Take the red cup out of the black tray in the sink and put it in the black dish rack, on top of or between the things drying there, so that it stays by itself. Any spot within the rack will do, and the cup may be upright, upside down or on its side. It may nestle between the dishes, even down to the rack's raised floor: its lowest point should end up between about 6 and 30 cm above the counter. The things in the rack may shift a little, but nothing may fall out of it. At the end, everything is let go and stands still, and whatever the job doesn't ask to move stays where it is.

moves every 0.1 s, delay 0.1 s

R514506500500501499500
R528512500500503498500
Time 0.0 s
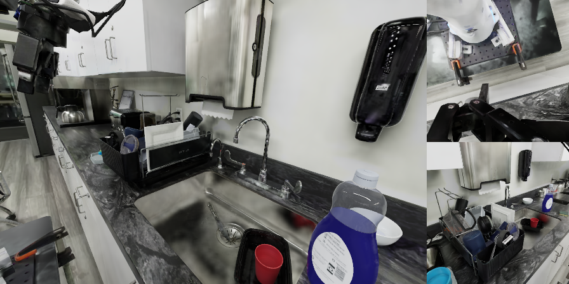C517 R401512347475595482452504587088e344449266

R529513499500503498500
R536516498499504498500
R541518498499504497500
R547520497500504497500
R550521497500505496500
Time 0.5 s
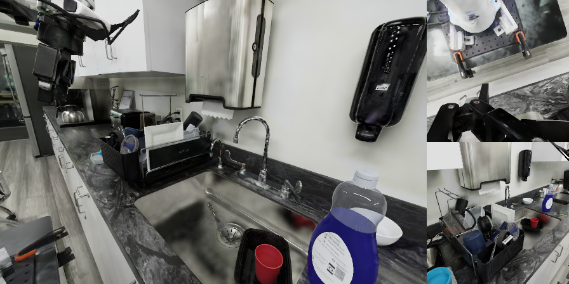C517 R413517348478596484457505590088e347446270

R550522497500505496500
R550521497499506496500
R536515497499503497500
R537515497499504496500
R540515498499505495500
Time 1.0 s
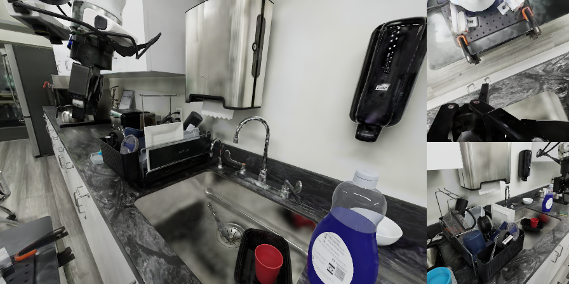C517 R427524348480597485464507593088e352443276

R546516497499506494500
R536512497499505496500
R537513497499506496500
R541514498499507495500
R548515499499509494500
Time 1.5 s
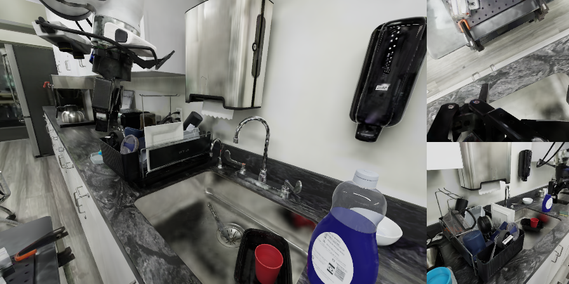C517 R440530347484598487470508595088e358440282

R538511499499507495500
R539511499498507496500
R542512499498508495500
R549514499499509494500
R539510499499507495500
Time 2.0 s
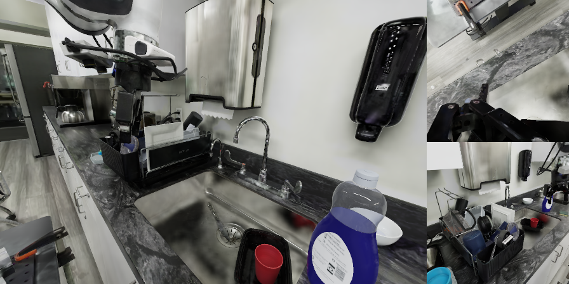C517 R453536347489599488480509598088e364438287

R540512499498508495500
R543512499498509494500
R549515499498510494500
R539511499499507495500
R541512498499507495500
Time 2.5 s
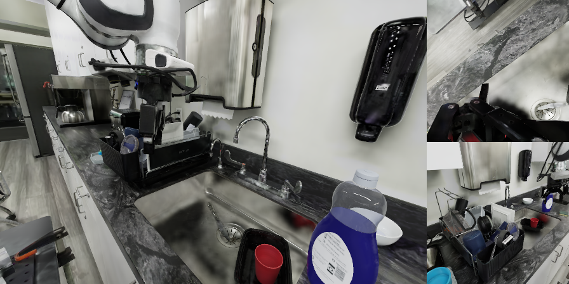C517 R467542347494599489490510599088e373437293

R544513499499508495500
R549515498498509494500
R539511498498507495500
R540513499498507495500
R543514500499508495500
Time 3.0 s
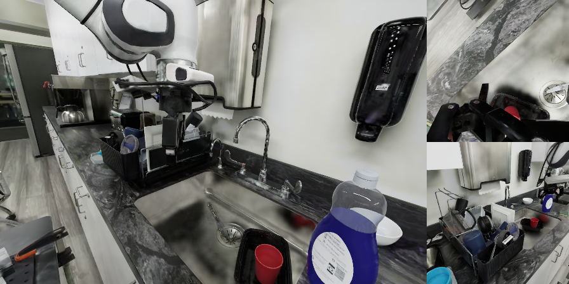C517 R478547346498599489498511599088e381437297

R549516499499509494500
R539513498499507495500
R540516498498507495500
R542518499498508495500
R548520499499509494500
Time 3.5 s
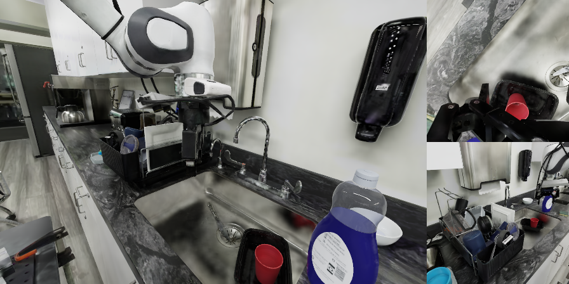C517 R490553346502599489508511599088e391439302

R538515499499506495500
R539518498499506496500
R541520498498507495500
R546523498499508494500
R537518498499506495500
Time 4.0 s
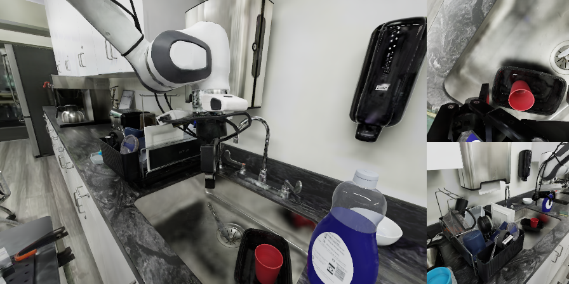C517 R504561346507599489517510598088e402442306

R537522498499505496500
R539524499498506496500
R543527499498506495500
R535521499499505496500
R535524499499505496500
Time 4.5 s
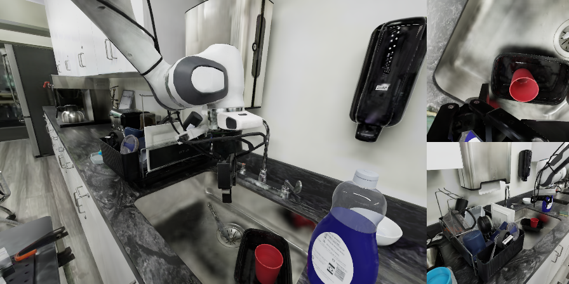C517 R515571346510599488524509597088e413447310

R537526499499505496500
R541530498499505495500
R533523498499504496500
R533526498499502497500
R531525499499501498500
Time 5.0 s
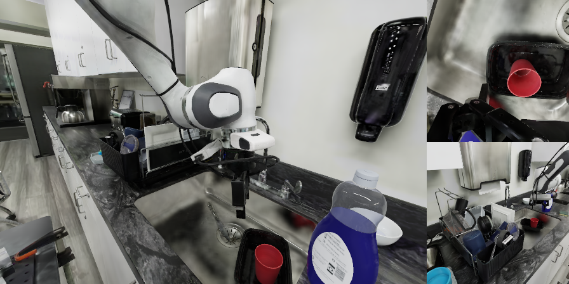C517 R524581346512598488529508595088e422454314

R531525499
R530523499
R524516499
R521513499
R519510499
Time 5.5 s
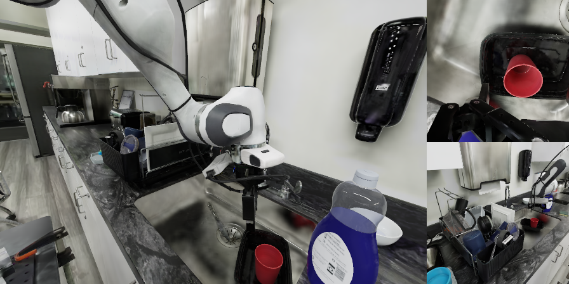C517 R530589346512598487530509595088e429460317

R518509498
R516508498
R515508498
R515507498
R515507498
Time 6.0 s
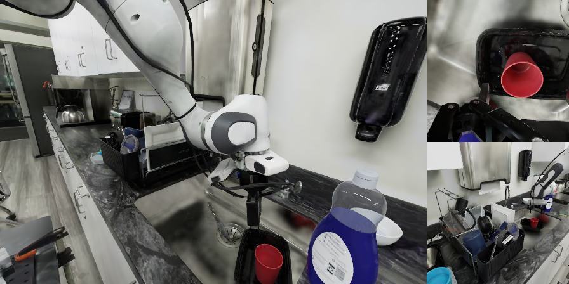C517 R533593346512598487530509595088e432463318

R515507498
R513504498
R511502498
R509500498
R508498498
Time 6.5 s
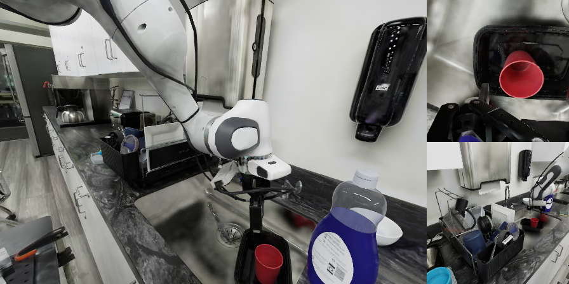C517 R535595346512598487530509595088e434465318

R508498498
R507498498
R505499498
R502500499
hold
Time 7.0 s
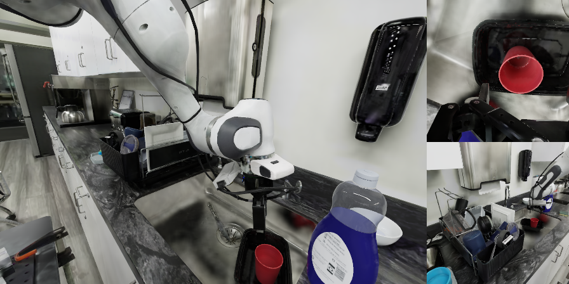C517 R537595346513598487530509595088e434466318

hold
hold
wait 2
R500515500498501500500
R500530500496501500500
R501530500496502499500
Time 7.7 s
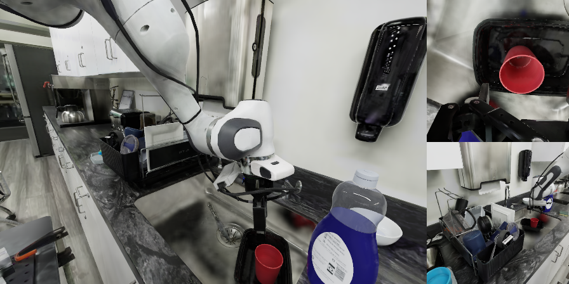C517 R536597345513598486529510595088e435468319

R502537501496502499500
R504539502497503499500
R505537502497503499500
R509533500497503499500
R512528499498502498500
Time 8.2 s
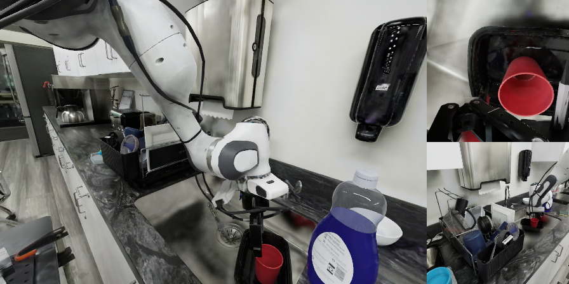C517 R536611345513598482529514595088e440475322

R514522499
R513517498
R510511499
R510508499
R510505499
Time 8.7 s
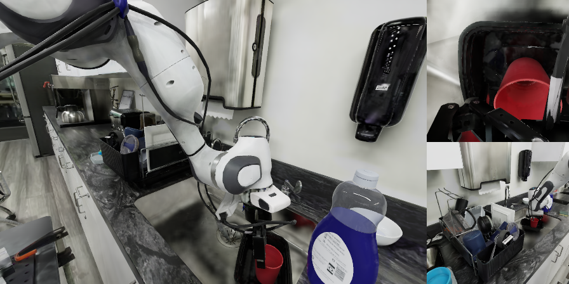C517 R540618344514597481529514595088e443482324

R510505498
R510505498
R510506497
R508505497
R506504498
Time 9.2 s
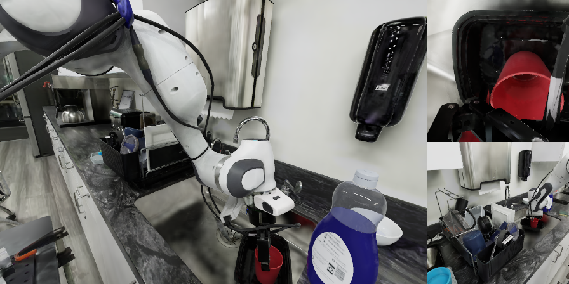C517 R543620344515597481530514594088e445484324

R503502499
hold
hold
hold
hold
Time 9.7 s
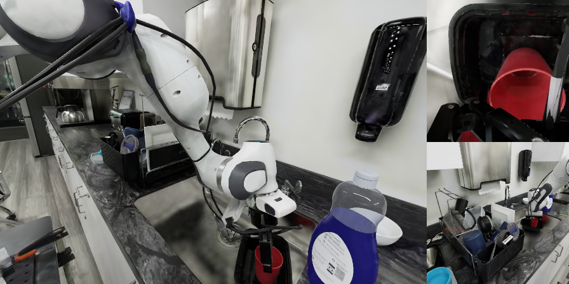C517 R544620343515597481530514594088e445486324

hold
hold
hold
hold
hold
hold
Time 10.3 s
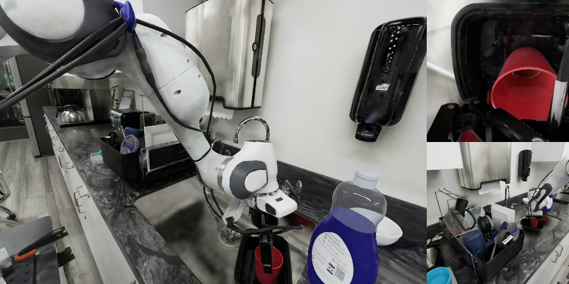C517 R544620343514597480530515594088e445486324

R499501501501501501460
R499501501501501501460
R499500501501501500460
R500500502501500500460
R500500502500500500460
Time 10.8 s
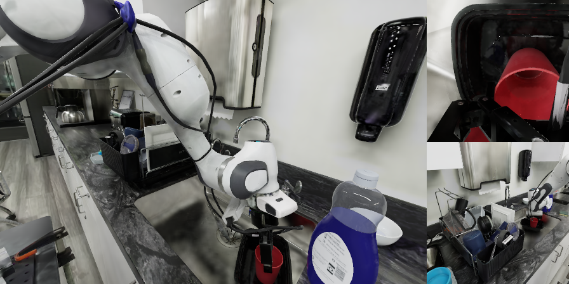C517 R544620343514597480531514594076e445486324

R500500502500500500460
R500501501500500500460
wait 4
R493485504
R487470508
R478449514500496500490
R469432517500493501490
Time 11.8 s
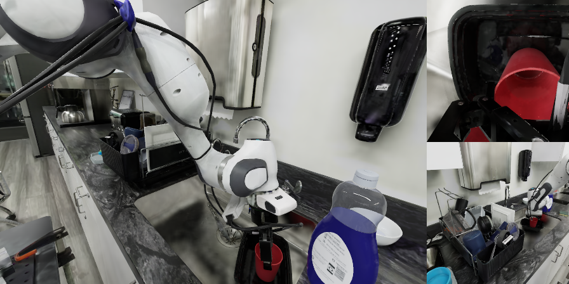C517 R544617346515597481531513594076e443482324

R461421516499486501490
R464438507499487501490
R461439504498483501490
R461442502497479501490
R460438504497474501490
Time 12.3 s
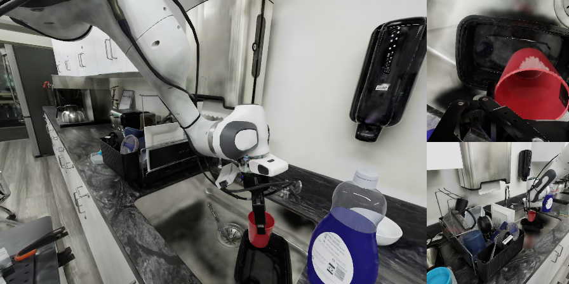C517 R537595354517597485516512598076e433467322

R460434506497472501490
R460434505497471500490
R461437503497471500490
R462441501497470500490
R464445500497470500490
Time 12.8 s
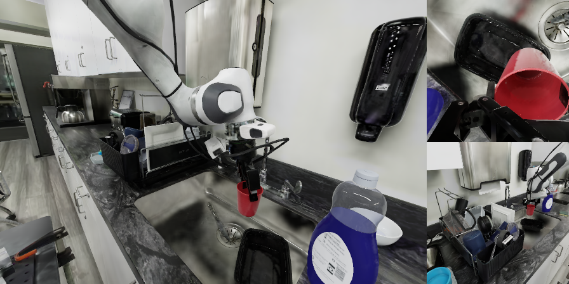C517 R528575361520597490487513598076e422455317

R464448501497470500490
R464451504498471500490
R464453506498471500490
R463456508499471500490
R464457508499471500490
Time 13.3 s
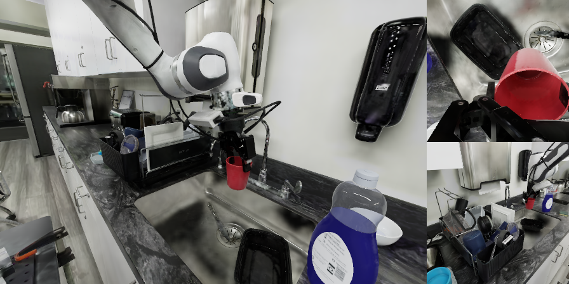C517 R518555367523597497450515585076e409446311

R464459508499472500490
R464461509498472500490
R464463510498472500490
R463465512498472499490
R463467513499471499490
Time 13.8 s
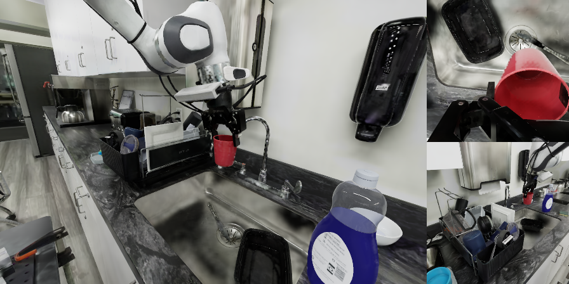C517 R509542374522597504426514566076e400441308

R463468515499471499490
R462470516499472499490
R462471518499472499490
R462474520499472499490
R462475521499472499490
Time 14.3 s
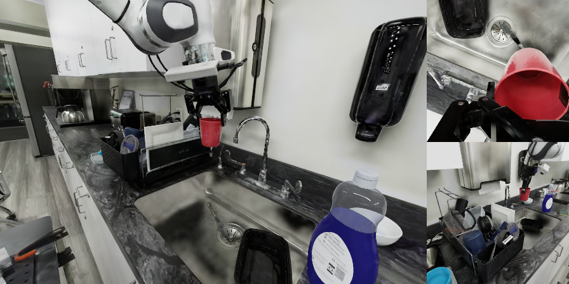C517 R496529385519598511407514533076e391439306

R472483512499480499490
R473483514499480499490
R473483517499478499490
R478486514499482499490
R476485518499482499490
